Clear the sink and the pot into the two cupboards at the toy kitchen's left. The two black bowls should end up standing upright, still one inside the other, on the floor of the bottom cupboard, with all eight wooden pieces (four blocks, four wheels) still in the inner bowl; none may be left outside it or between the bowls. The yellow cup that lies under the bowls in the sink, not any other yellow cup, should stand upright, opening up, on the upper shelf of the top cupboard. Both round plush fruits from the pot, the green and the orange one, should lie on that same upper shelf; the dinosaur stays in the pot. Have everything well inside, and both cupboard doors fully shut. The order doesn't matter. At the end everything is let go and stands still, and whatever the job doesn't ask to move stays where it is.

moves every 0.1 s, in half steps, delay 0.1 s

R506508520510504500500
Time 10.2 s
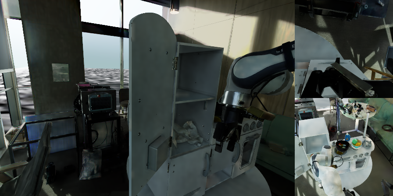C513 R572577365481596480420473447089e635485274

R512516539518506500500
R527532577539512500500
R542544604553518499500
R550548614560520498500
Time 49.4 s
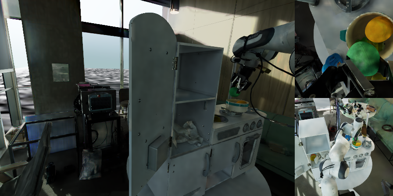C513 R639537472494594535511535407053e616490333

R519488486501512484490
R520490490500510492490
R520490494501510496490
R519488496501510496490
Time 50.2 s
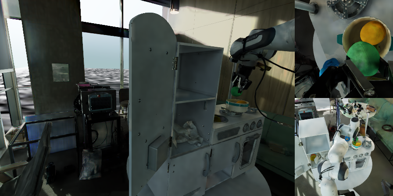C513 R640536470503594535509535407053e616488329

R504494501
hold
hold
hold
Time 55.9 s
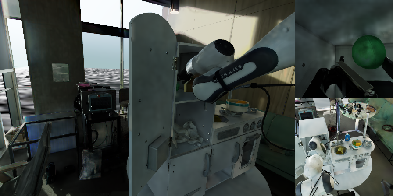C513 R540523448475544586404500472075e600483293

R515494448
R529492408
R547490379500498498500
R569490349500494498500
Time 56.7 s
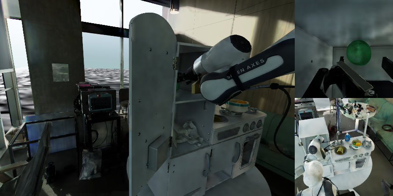C513 R542522435471544585405500468075e606483281

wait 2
R506496479
R515494458
R524492433
R536490413
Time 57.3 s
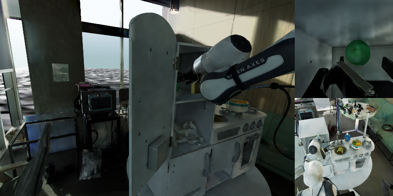C513 R542521434470544585405499467075e607483280

R550492396501498496500
R559498388499498496500
R582504368497492495500
R598508348495486495500
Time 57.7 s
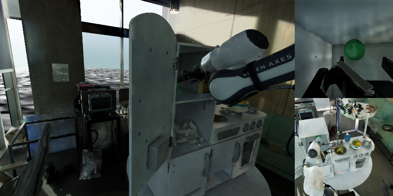C513 R546519423468543585406499465075e614485269

R611512335493480496500
R617516326493478496500
R623522345489476494500
R625528368487478491500
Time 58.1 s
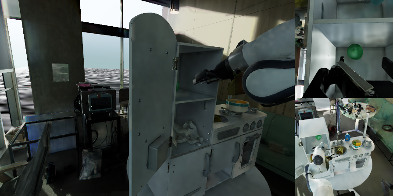C513 R560517404463545581409501458075e633494253

R631532427485480483500
R631534478482484476500
R634538531478486467500
R635538570473488460500
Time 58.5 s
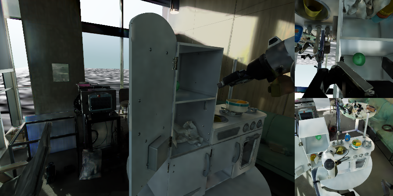C513 R579519395461553575413505451075e649506242

R638534595472490456500
R642530614471494453500
R644532623469494451500
R648532628470496449500
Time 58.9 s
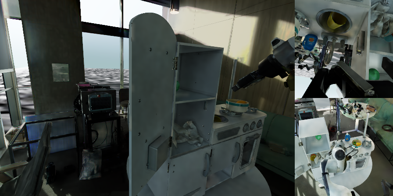C513 R599522405468567567418515445075e649501250

R652532629470496449500
R653532629470496449500
R656530627468496449500
R656528625468496447500
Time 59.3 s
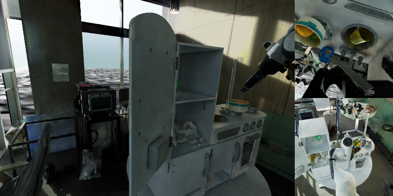C513 R620526421483580557424526440075e643489267

R647530632467494451500
R639532640464494454500
R611538649460490463500
R580540657458486473500
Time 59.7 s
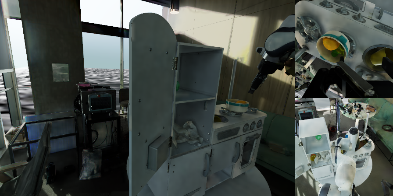C513 R640530438499589545433532434075e635483290

R549536649461486482500
R533530637464486485500
R523522607472490486500
R523514580478494487500
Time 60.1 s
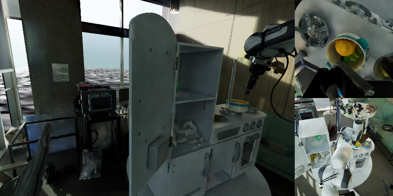C513 R646536456500596530440524424075e622485319

R523506548486498491500
R522496523491500494500
R519490506495502495500
R517490497495502497500
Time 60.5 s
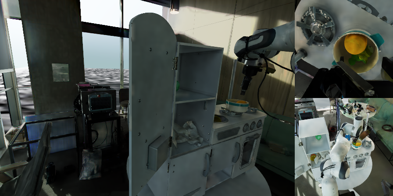C513 R647538465503597524443521421075e617491333

R514492493
R514496493
R511500496
R506502499
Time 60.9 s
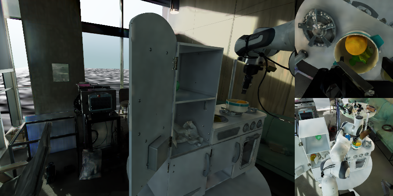C513 R649537464503597523443520421075e617491335

R502502500
hold
hold
hold
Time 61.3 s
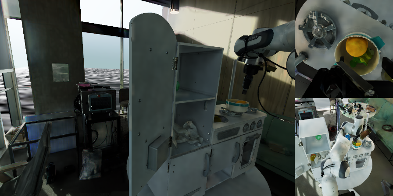C513 R649537465504598521442520421075e617492336

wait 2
R501522506491500502500
R501546515481498504500
R504556521475498503500
R508560532475498501500
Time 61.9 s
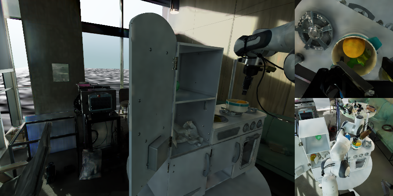C513 R649539464502599516442514420075e617494339

R507558536478498500500
R505552536480498500500
R506552530484498501500
R507552526488498500500
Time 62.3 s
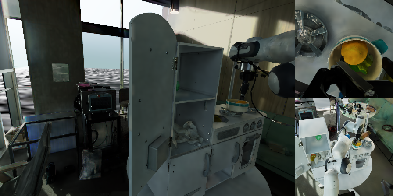C513 R649549466500600504442503418075e618503350

R511550518494500499500
R510546510
R510534502500500500494
R511526498504500501494
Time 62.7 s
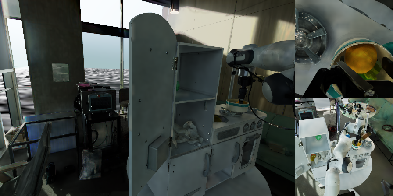C513 R650557468500600498443499418074e620509356

R511518498
R507512497
R503504496
R499498496
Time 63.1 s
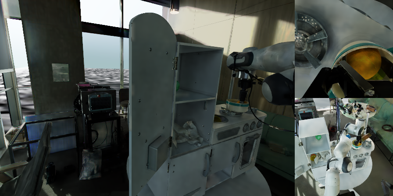C513 R652560469500600498442499418068e620509356

R499496496
R499496496
R499498496504500501460
R500500492502500500460
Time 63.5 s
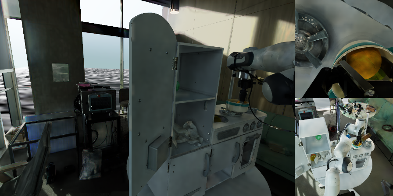C513 R652560469500600500443500418067e620509356

R500504490500500500460
R502508490498500500460
R502508492498500500460
R503508496498500500460
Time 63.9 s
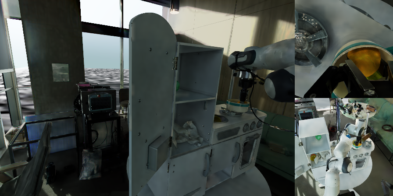C513 R651559468499600501443500418051e620507354

R498482502498500500460
R493456507
R491424504505500497490
R491398502511502496490
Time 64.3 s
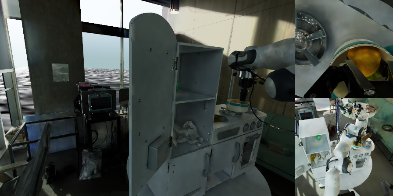C513 R651557468499600501443500418051e620506353

R497404495515504495490
R499414485519506498490
R498430481521506496490
R497444477521506498490
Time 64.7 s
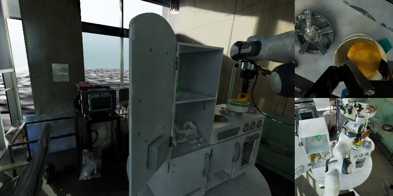C513 R651544468502600509444509417051e620502349

R495454474521506498490
R497458473520506500490
R500472478514506501490
R502486482507508504490e493478466
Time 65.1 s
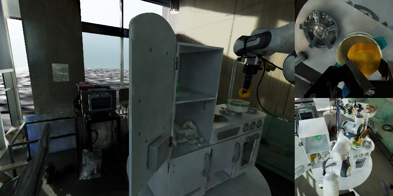C513 R650537466505598520445519419051e619494339

R504494491504508503490
R504498499502508500490
R501496506504506503490
R502494509504506503490
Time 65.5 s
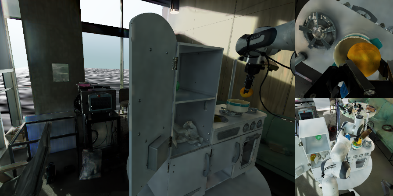C513 R650536463505598521445520419051e618491334

R502492509504506503490
R503492507
R501494506
R499496506
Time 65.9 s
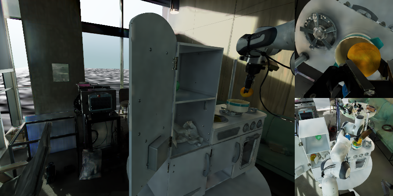C513 R651536463504597522443520421051e618491334

R499498506
R499498504
R501498504
R503500505
R504500503
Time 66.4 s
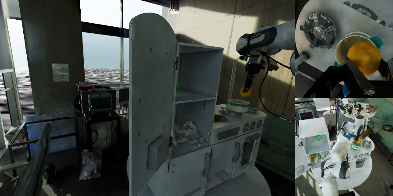C513 R650535464504597523442520421051e618491334

R504502503
R504502503
hold
hold
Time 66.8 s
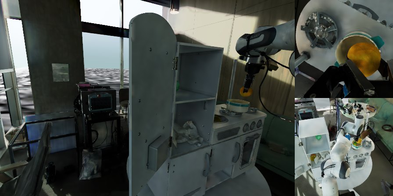C513 R650535464504597523442521421051e618491335

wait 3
R499500496
R499500496
R497500495
R496500497
hold
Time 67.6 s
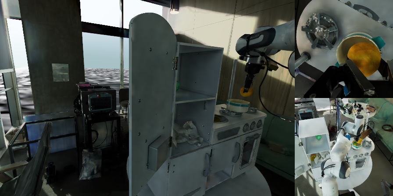C513 R651535464504597522442521421051e618491335

hold
R488494477506504501490
R478486457514510503490
R466480436520514504490
R456478416525514507490
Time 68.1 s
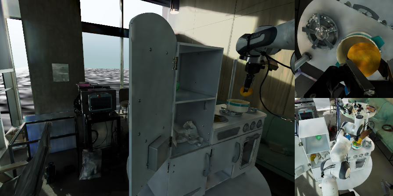C513 R650534463505597524440523424051e619490332

R448480404527514509490
R445486397528512512490
R421486374533514517490
R399484355541516520490
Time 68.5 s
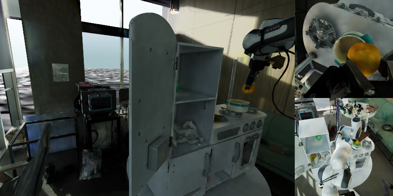C513 R647528454507593535432530433051e624483313

R373484340542512527490
R357484330542508533490
R350490335539500539490
R349496341536496542490
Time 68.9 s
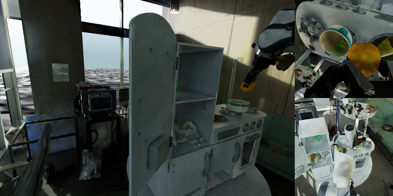C513 R631523436499586550422531446051e635483286

R349504351532492543490
R347508357530490545490
R344508362529490549490
R344506364529488549490
